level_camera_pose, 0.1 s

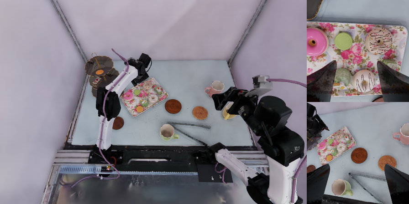R 270 523 329, -19 26 94, 95 31 11, 84. L -115 819 642, -26 84 48, 80 -9 59, 62. Camera 951, -2 86 51, 100 2 0
R567631332481526594595531511084 L471705410474584548580491559062

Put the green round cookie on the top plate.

L471713408456583534561500579062
